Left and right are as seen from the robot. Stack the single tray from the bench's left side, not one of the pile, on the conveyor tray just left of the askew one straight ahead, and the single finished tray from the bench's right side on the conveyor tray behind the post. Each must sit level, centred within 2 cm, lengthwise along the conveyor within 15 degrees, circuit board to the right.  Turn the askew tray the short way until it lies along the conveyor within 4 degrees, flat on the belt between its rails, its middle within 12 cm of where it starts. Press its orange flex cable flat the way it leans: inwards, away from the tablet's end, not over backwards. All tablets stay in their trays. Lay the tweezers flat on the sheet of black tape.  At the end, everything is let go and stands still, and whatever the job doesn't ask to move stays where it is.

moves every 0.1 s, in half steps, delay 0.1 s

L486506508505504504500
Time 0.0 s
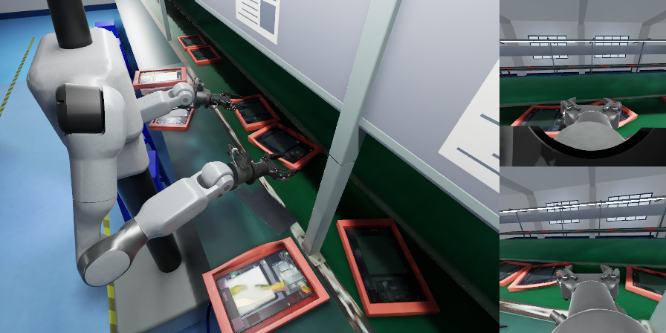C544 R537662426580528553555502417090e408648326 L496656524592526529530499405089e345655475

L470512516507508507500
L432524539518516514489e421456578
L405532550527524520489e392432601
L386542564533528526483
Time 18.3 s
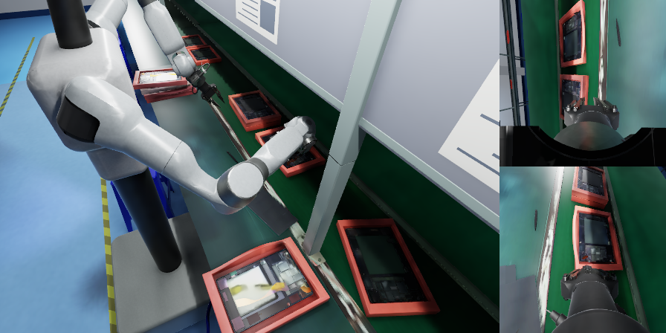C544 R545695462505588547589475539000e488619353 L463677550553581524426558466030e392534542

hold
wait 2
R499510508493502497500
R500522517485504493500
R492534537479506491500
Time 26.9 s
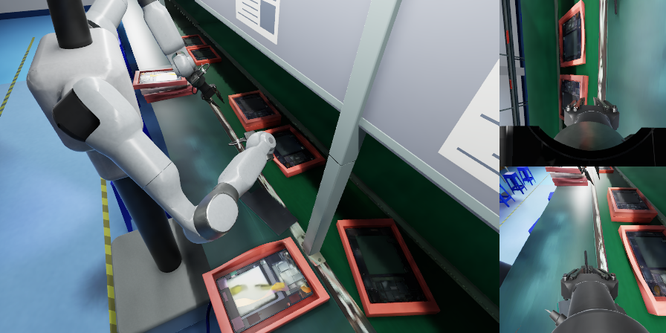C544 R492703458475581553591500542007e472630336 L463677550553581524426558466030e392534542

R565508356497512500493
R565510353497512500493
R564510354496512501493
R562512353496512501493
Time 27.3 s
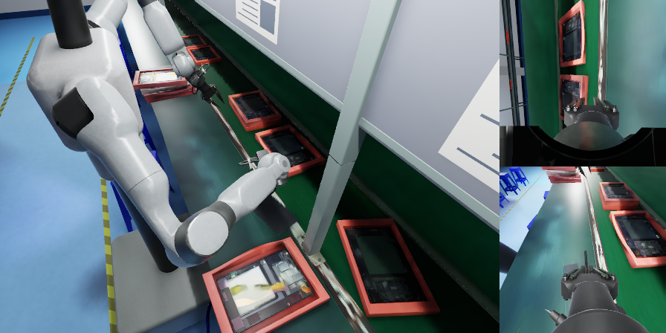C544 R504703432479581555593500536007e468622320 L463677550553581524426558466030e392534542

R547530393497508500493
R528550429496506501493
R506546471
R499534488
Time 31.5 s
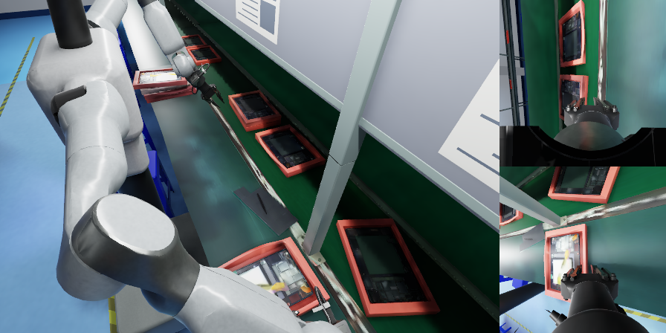C544 R525694303496591541538539416030e455575291 L463677550553581524426558466030e392534542

hold
R503510508
R502522513
R500546524502498499500
R499560530
R499556530
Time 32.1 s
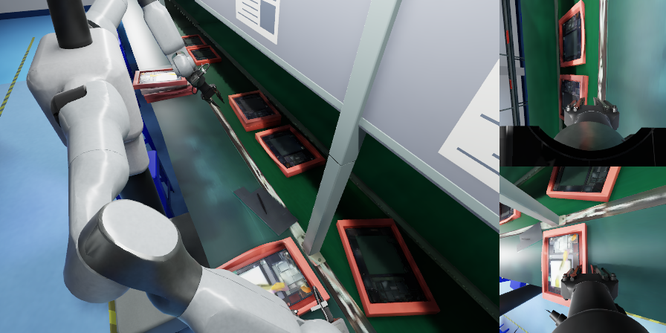C544 R525701306496591541539539417030e455579292 L463677550553581524426558466030e392534542

R499544526
R502528516
R501520512
R500508507500500497493
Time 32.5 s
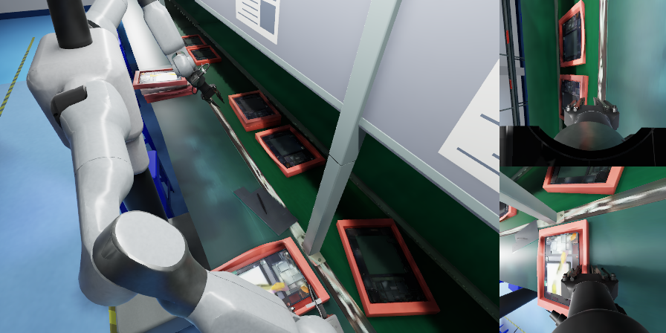C544 R525708310496591541539540417030e456584292 L463677550553581524426558466030e392534542

R499500506500500497493
R494498502500500500471
R496500498498500501474
R496492501500500500483
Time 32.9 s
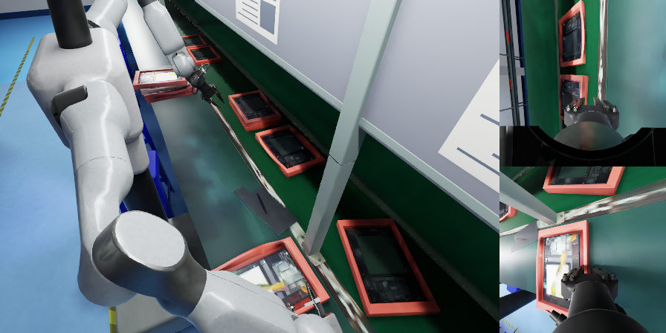C544 R525708311497591541539539417017e456583292 L463677550553581524426558466030e392534542

R496482501500500500484
R494466499501498502484
R497452500
R500456500
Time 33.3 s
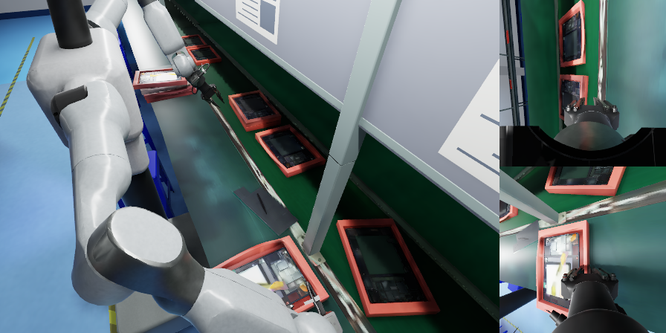C544 R524703311496591541539539417017e455580292 L463677550553581524426558466030e392534542

R500466500
R497482500
R497492502
R498496504
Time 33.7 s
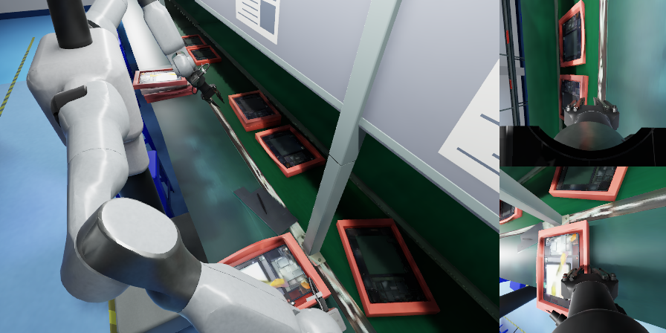C544 R525700310496591541540539417017e455576291 L463677550553581524426558466030e392534542

R500496503
R500496503
R500496503
R500496503
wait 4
R496498471500510500490
R492496440500518500490
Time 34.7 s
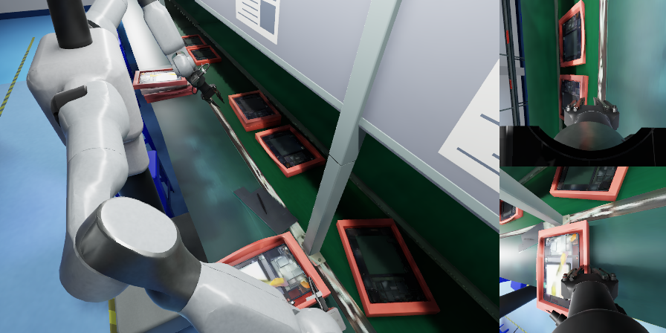C544 R524699311498590543538541417017e455575291 L463677550553581524426558466030e392534542

R496496387498532497490
R503494363498544497490
R526492374497552495490
R546492399497556492490
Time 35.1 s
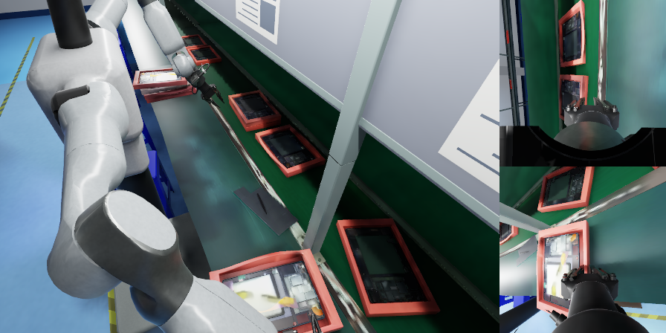C544 R527697289513590542513541410017e455572291 L463677550553581524426558466030e392534542

R563490436500556493490
R566492451498556494490
R575492474498556494490
R574492490499556496490
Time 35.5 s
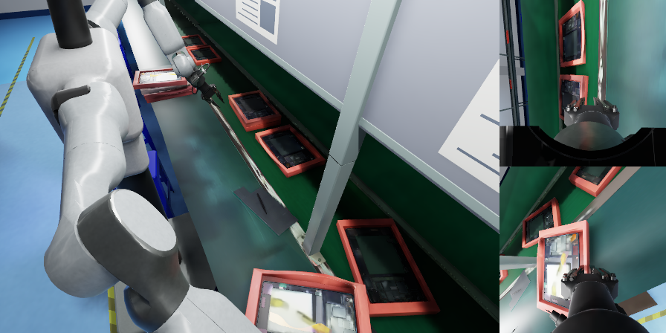C544 R541696279533589531477540411017e455571291 L463677550553581524426558466030e392534542

R576494510502556499490
R581494524504556502490
R590494554507554503490
R597498578510554503490
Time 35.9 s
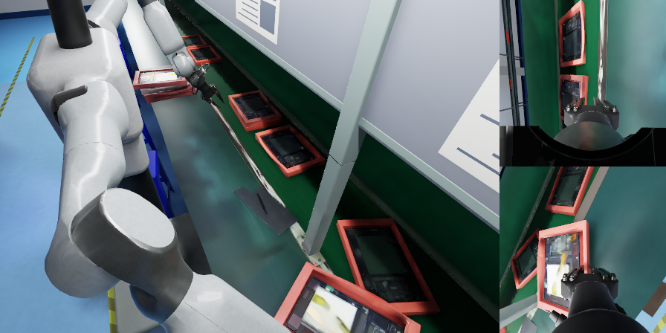C544 R555697279540590514441537428017e455574292 L463677550553581524426558466030e392534542

R604498605511548502490
R609498616511544502490
R609494629512538499490e531628544
R606494633510534497490e540632563
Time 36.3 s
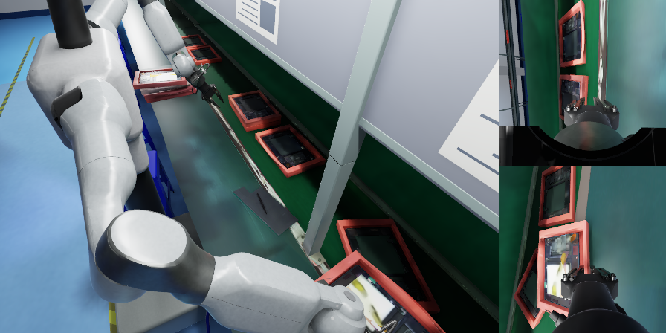C544 R573698296540592502420536452017e460590296 L463677550553581524426558466030e392534542

R588496641511528495490
R570500647508522497490
R548492655505512497490
R532492656505508497490e528560561
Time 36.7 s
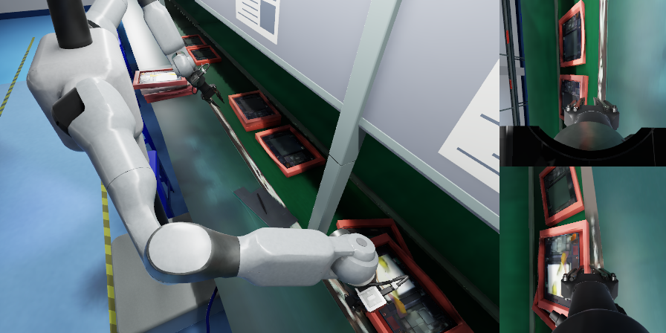C544 R585698320541591498413539469017e467607307 L463677550553581524426558466030e392534542

R512508628e517554552
R506522606
R498526553
R502520520
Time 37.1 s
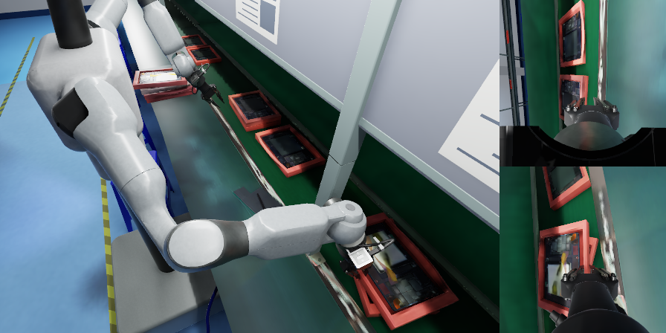C544 R586701339542591499413540471017e469615315 L463677550553581524426558466030e392534542

R502510503500500500514
R497506500498500501511
R497504500498500501510
R497504500
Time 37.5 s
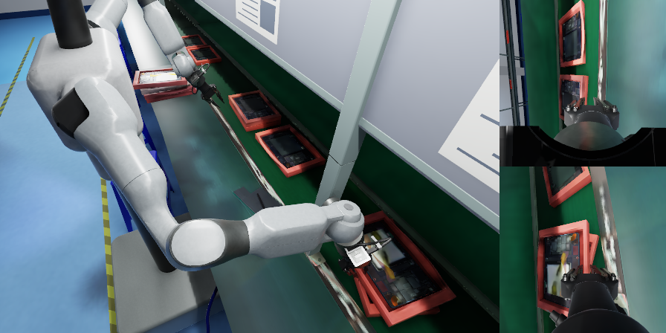C544 R587702339542591499413540471027e470616316 L463677550553581524426558466030e392534542

R496504501
R497504502
R497504502
R498504501
hold
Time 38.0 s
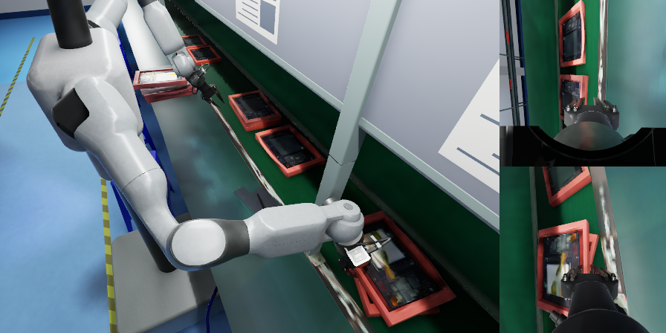C544 R587702340542591499413540470028e470615315 L463677550553581524426558466030e392534542

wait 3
R493486500
R486470500
R472440495
R461418486
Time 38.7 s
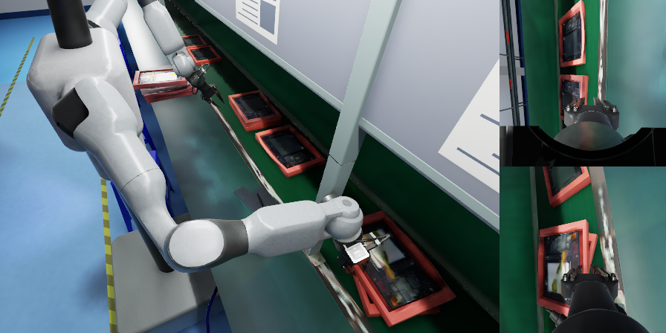C544 R583697340541591499413539471028e468613312 L463677550553581524426558466030e392534542

R459416473
R461426462e457464447
R474460470e471484469
R491488487
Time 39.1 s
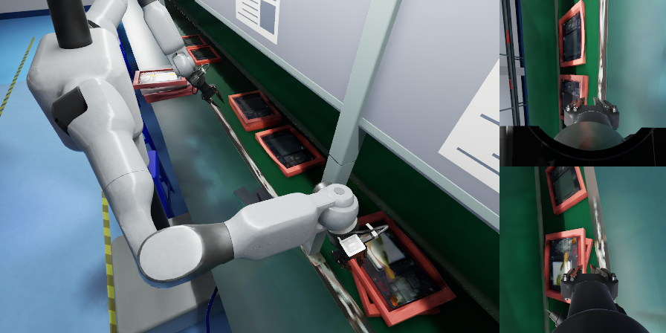C544 R577683336542591499413540471028e463607304 L463677550553581524426558466030e392534542

R496502498
hold
hold
hold
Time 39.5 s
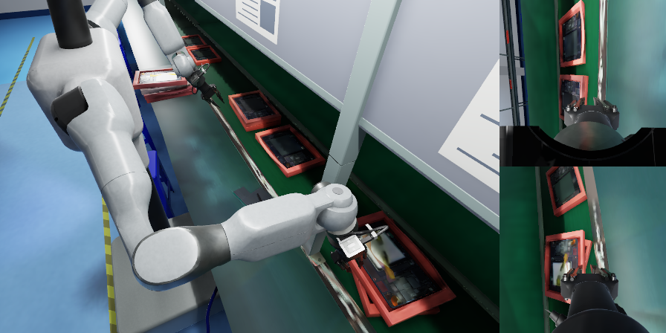C544 R576684335542591498413539471028e462607303 L463677550553581524426558466030e392534542

hold
hold
hold
hold
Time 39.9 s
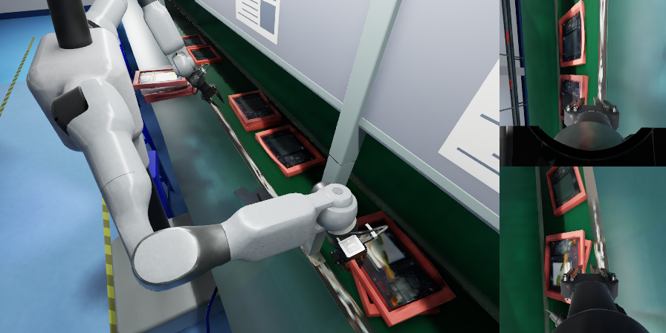C544 R576684335542591498413539470028e461607303 L463677550553581524426558466030e392534542

hold
hold
hold
hold
